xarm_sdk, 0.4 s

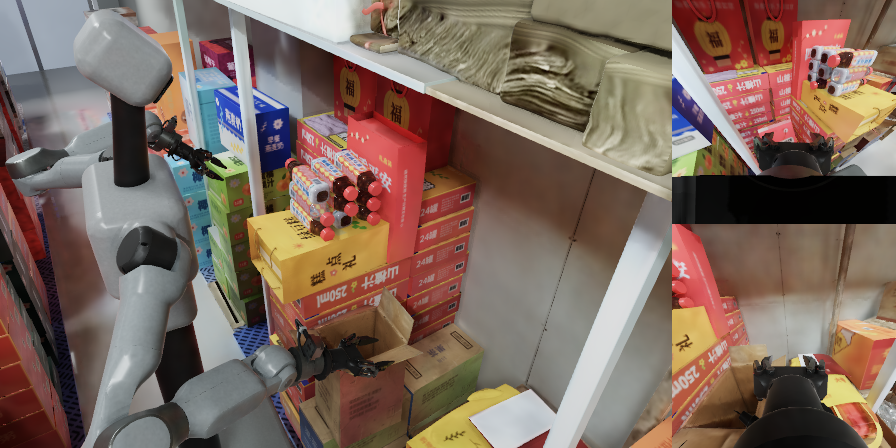R 461 -341 484, 95 5 -32, 3 -100 -8, 75. L 287 456 645, 75 -30 -60, -36 -93 1, 89. Camera -7 -1054 1428, 36 75 -55, 90 -43 0
right.set_servo_cartesian([461.0, -341.3, 483.8, -166.8, -70.8, -10.8])
right.set_gripper_position(710)
left.set_servo_cartesian([287.2, 456.1, 644.7, 179.0, -53.4, -20.4])
left.set_gripper_position(850)

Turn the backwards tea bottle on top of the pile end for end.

right.set_servo_cartesian([462.9, -316.2, 491.6, -168.0, -71.0, -9.6])
right.set_gripper_position(699)
